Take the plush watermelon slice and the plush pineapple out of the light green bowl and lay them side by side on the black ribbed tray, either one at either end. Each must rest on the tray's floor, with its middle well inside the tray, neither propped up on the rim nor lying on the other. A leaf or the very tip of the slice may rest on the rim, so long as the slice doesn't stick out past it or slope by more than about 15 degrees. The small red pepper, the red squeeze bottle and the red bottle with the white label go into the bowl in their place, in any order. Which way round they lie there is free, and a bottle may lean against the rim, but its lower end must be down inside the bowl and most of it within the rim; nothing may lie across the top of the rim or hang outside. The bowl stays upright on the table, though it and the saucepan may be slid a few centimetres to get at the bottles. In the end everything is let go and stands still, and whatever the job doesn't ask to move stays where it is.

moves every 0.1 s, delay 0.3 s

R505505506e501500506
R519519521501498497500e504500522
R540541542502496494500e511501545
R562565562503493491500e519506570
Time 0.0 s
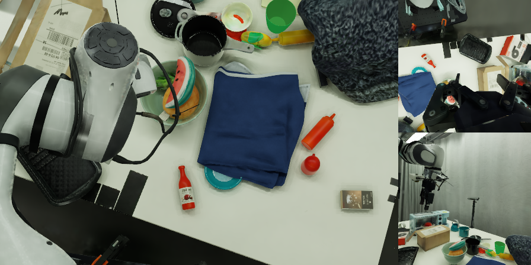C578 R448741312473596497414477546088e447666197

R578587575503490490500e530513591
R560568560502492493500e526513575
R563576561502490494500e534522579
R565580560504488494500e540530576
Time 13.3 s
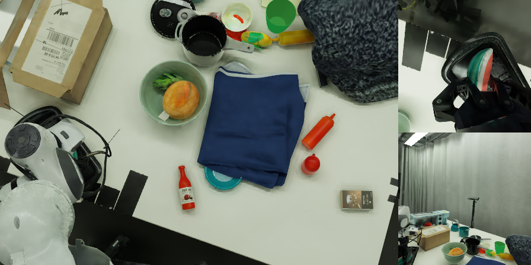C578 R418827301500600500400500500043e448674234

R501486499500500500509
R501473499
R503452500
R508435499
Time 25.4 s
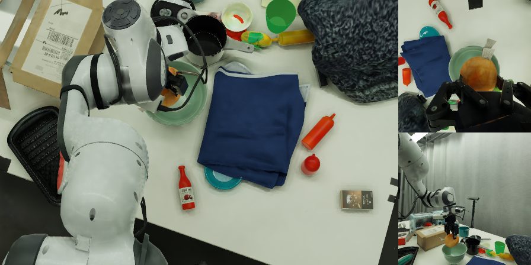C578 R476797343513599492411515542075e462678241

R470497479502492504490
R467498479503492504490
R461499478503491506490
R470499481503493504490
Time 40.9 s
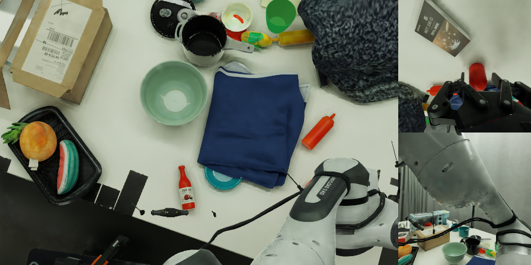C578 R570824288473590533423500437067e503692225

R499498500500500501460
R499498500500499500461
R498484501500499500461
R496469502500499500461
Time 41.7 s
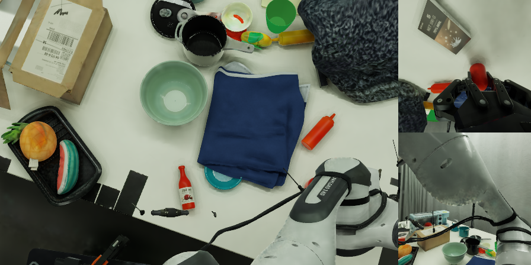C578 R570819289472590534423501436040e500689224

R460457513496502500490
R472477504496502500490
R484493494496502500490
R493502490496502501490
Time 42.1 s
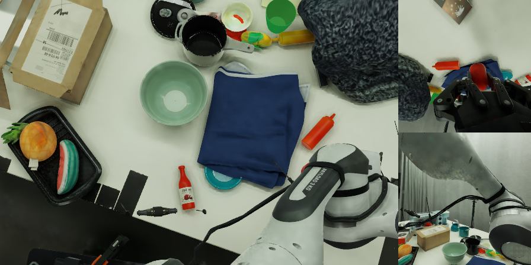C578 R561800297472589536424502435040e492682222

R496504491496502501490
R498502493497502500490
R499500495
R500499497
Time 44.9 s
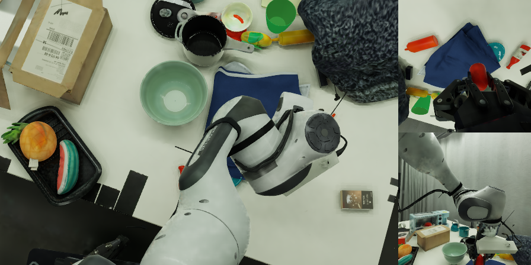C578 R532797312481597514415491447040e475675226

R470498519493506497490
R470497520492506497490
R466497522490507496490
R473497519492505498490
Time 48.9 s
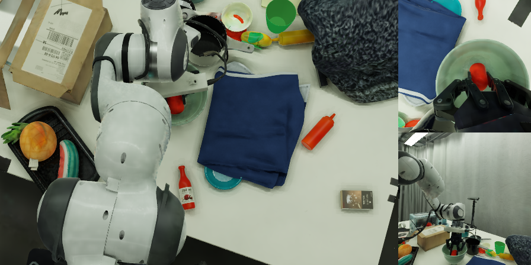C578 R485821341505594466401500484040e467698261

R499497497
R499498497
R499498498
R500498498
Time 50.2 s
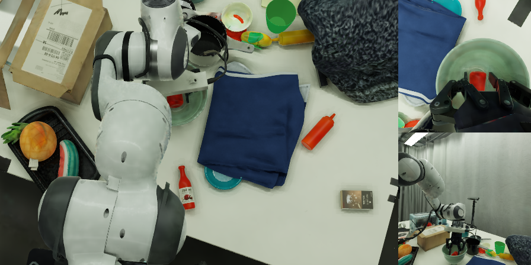C578 R485821341505594465401500484060e467698262

R506444519501502500500
R519454512503506499500
R531469505505509499500
R539485497506512499500
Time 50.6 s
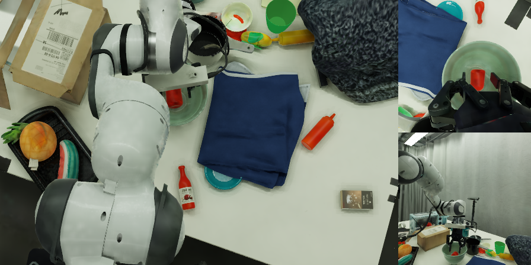C578 R486813343507593465401501484064e467696260

R529497495505510501500
R530503493505511501500
R531506492507511501500
R536507491508512500500
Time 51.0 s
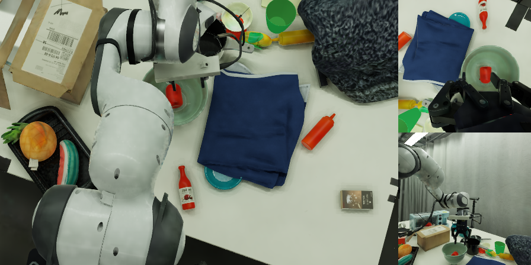C578 R495801345508594468401506491064e467693258

R528506491507510501500
R530505490507511501500
R532506490508511501500
R537506489509513500500
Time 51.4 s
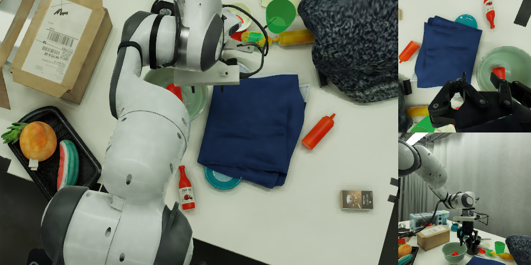C578 R507801343507595470400508502064e470692256

R529506491508510500500
R530507490508511501500
R531508491508511501500
R536510490508513500500
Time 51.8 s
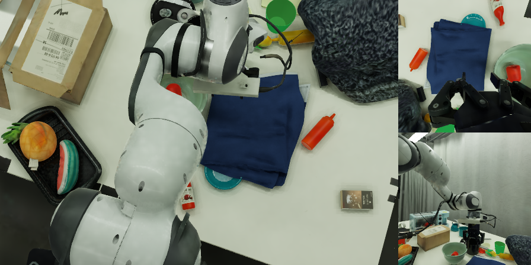C578 R518801340506597474401509513064e473691253

R529509492507510501500
R530511492507511501500
R532513493508511501500
R538516492509513500500
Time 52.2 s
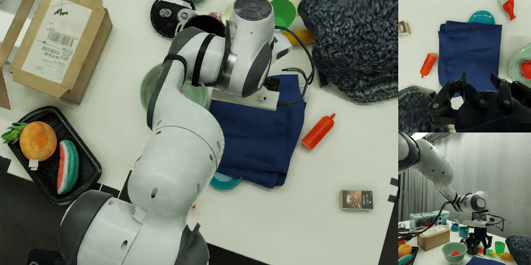C578 R530802336505598479403510524064e476691251

R531516494508510501500
R533519494507511501500
R534521496507512501500
R539523496508513501500
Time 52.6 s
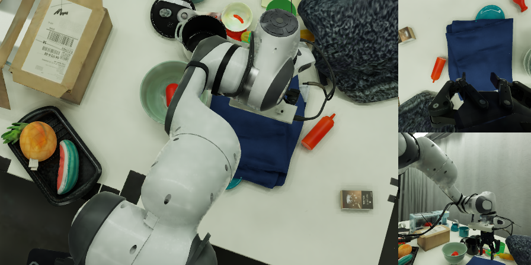C578 R542803332504599484407510536064e480691250

R533520499507510501500
R537520499508511501500
R540520500508511501500
R543521501508512500500
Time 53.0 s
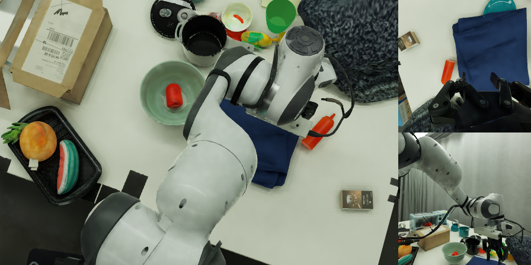C578 R551807328502599487412508547064e484693249

R538520502507510500500
R535519503507510501500
R530518505506509501500
R528516505506508501500
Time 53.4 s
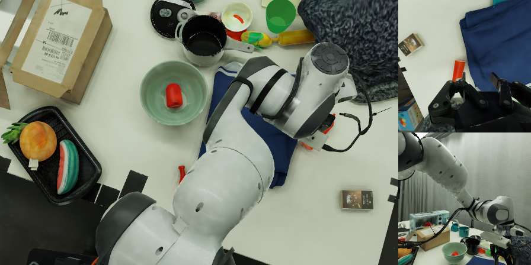C578 R562810325502600492417506556064e488695248

R526515506505507500500
R523515506505506500500
R520514506505505500500
R517513506505504501500
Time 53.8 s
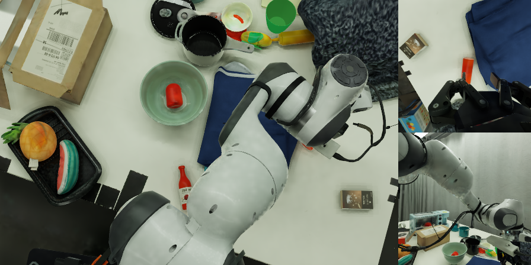C578 R568812324501600494421504561064e491698249

R516512506505504501500
R516512506505504500500
R517512506504504500500
R514512506504503500500
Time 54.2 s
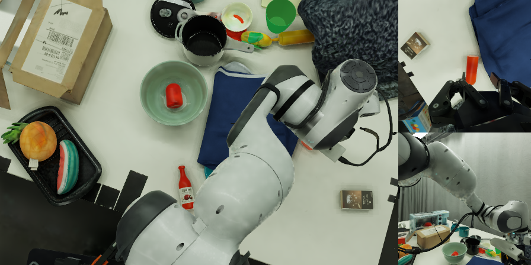C578 R572813323500600496424503565064e493700249

R512511506504502500500
R509511507504502501500
R508510507503502501500
R507509507503501500500
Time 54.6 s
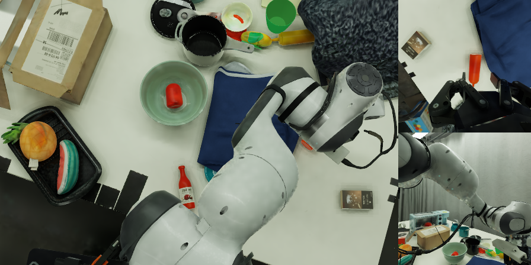C578 R575814323501600497425502566064e494701249

R507509506503501500500
R506509505
R504506503
R502503503
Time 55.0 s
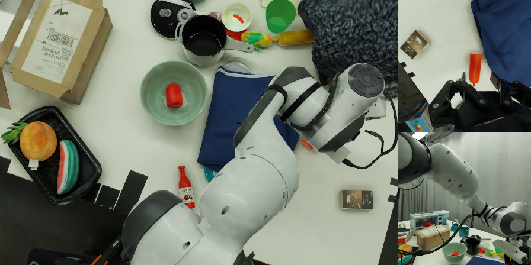C578 R575814323501600498426502567064e495701249

R500500503
R499498502
R498498501
hold
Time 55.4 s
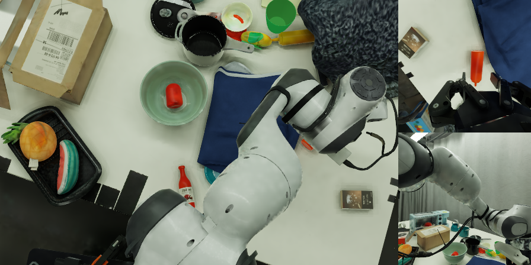C578 R577817324501600500427501568064e496703249

R499499498
R499499498
R499499498
R499499498
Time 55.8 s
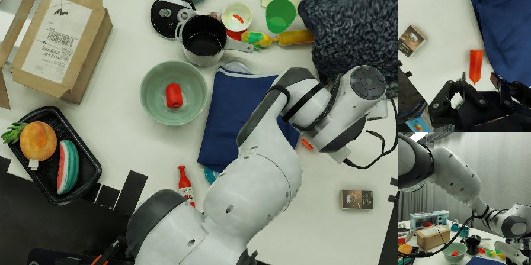C578 R577816325501600500427500568064e496703249

R498499499
R498499499
R498509499
R498517499
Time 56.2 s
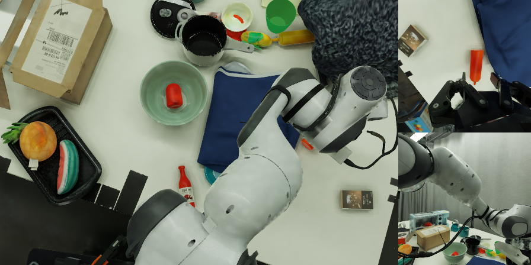C578 R577816325501600500426500567064e497704250

R498523498
R499525499500501501500
R499523499
R500519500
R501515501
R501514501
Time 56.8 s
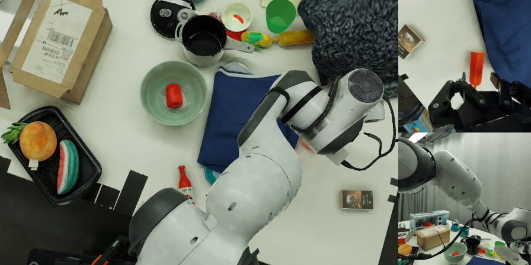C578 R576822324499600500426500568064e497705250

R501513501
R501513501
R501511501
R502509501
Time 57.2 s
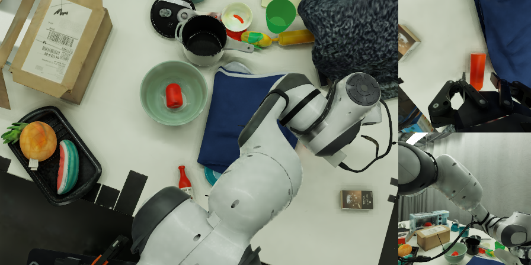C578 R576825324499600500427500568064e498707251

R502506501
R502504502
R502504502
R502504502
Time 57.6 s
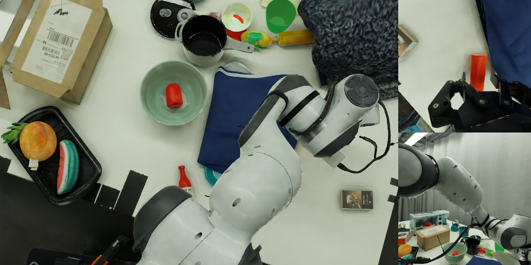C578 R576827324499600500427500568064e498708251

R501503502
R501503501
R501501501
hold
hold
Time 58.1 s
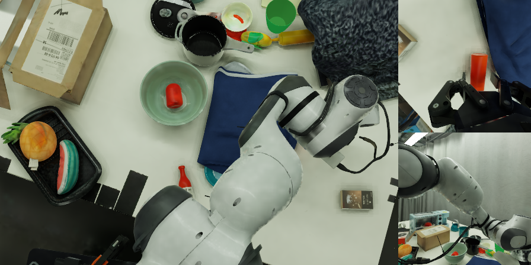C578 R576828324499600500427499568064e498708252

hold
hold
hold
R500500500499500500460
R500500500499500500460
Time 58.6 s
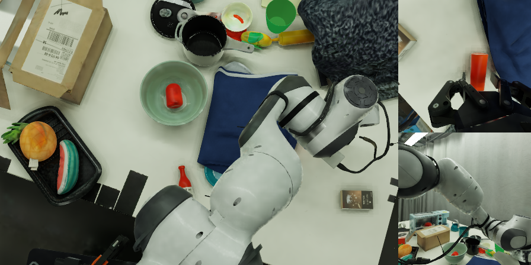C578 R576828324500600500427499568064e499709252

R500500500499500500460
R499500499499500500460
R499500499499500500460
R499499498499500500466
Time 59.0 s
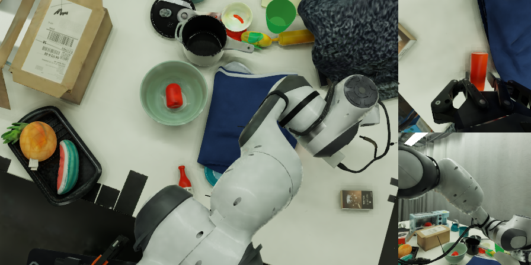C578 R576828325500600500427500568040e499709252

R499488498499500500466
R499476499499500500466
R499457498
R498441497
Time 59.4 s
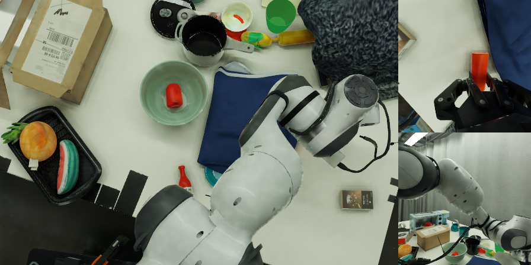C578 R577828325500600500427499568035e498708252

R497430495
R496426494
R496446493
R495468492
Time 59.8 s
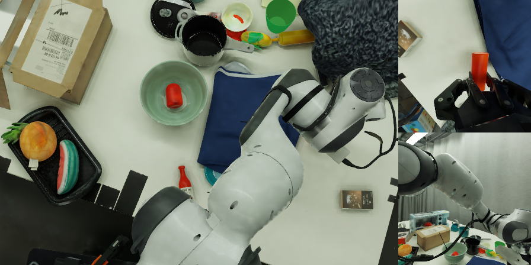C578 R577816326499600501427499568035e497705250

R496488492
R496498492
R497500492
R497500492
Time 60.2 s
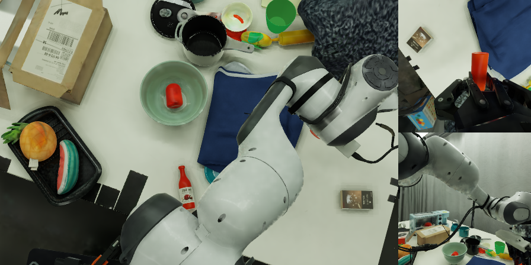C578 R577803326499600502426498568035e494699247

R497500493
R497499494
R498497496
R499496497
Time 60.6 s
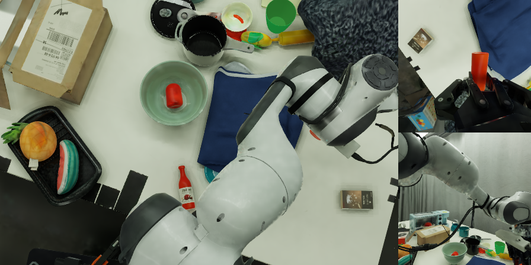C578 R577803326499600501427499568035e494699248

R499496498
R499497499
hold
hold
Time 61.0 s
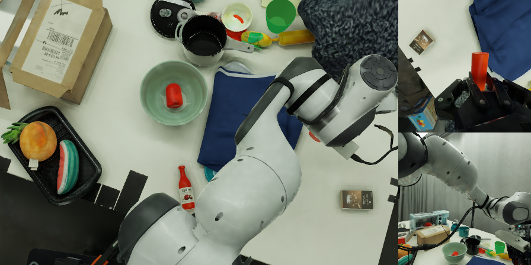C578 R576803324500600499426500568035e494699247

hold
R501502502
R501501502
R501501502
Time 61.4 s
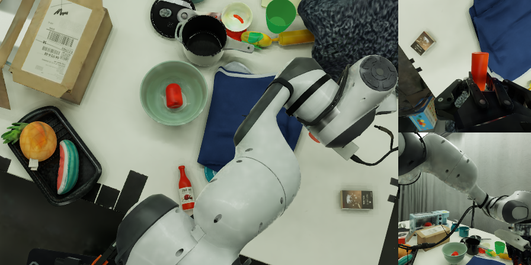C578 R576802324500600499426500568035e493698247

R502501502
R502501502
R502501502
R487501505501496500490
R473500509501492500490
R472500508501492500490
R463498508501489500490
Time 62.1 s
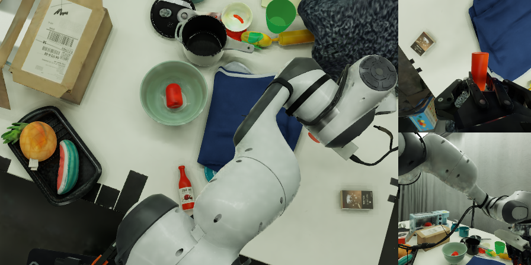C578 R576803324500600499427500568035e493697247

R459496506501488501490
R454495506501486501490
R462495503501488501490
R461495503501487500490
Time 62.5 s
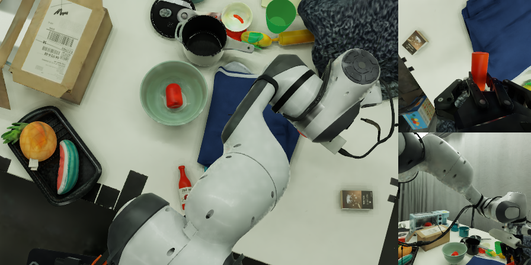C578 R568804328500600500423500563035e490696247

R459495503501486500490
R454496505501485500490
R462496503501487500490
R461496504500487500490
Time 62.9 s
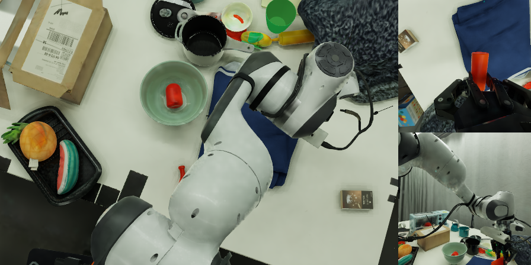C578 R555803331500600500416500554035e485691246

R460495504501486500490
R456495506501485501490
R464496504501488501490
R463496504501487500490
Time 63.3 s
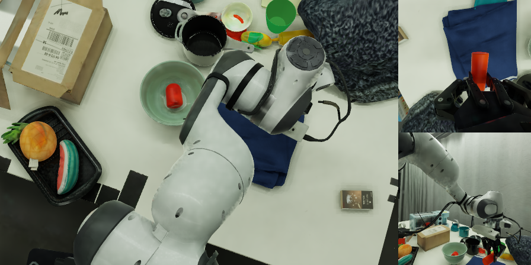C578 R543803334500600499410500544035e480688245

R462496504501486500490
R457496506501485500490
R465496504501488500490
R464495505501488500490
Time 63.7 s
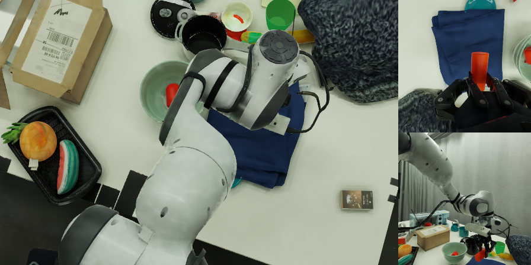C578 R533802336500600500406500535035e477685245

R462495505501487500490
R458495507501486500490
R466496505501488500490
R464496506501488500490
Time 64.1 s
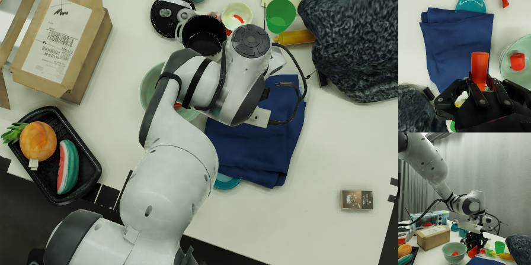C578 R519802339500600500403500524035e473683244

R463497506501488500490
R459498508501487500490
R467498506501490500490
R467504506501486500490
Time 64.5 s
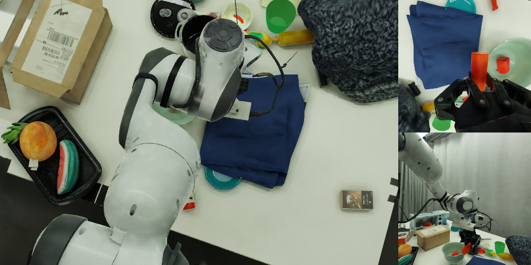C578 R509802342500600500401500515035e470682243

R468508506501483500490
R470511506501482501490
R480517504501485501490
R491521503501489501490
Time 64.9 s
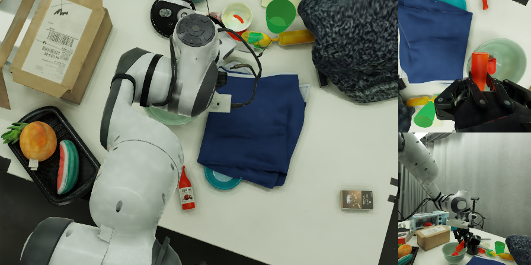C578 R496803345500600500400500502035e467681244

R500523503501492500490
R503523503500493500490
R503520504500494501490
R503516504501495501490
